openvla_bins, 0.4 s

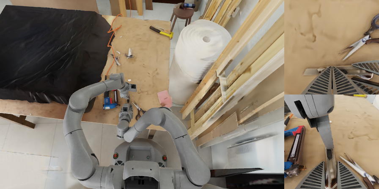R -112 88 1332, 3 -41 91, 100 6 -1, 29. L -111 27 1355, 13 39 91, 4 92 -39, 0. Camera 1276, 2 -41 -91

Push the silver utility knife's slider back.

128 128 128 128 128 128 51 128 140 123 128 128 128 0
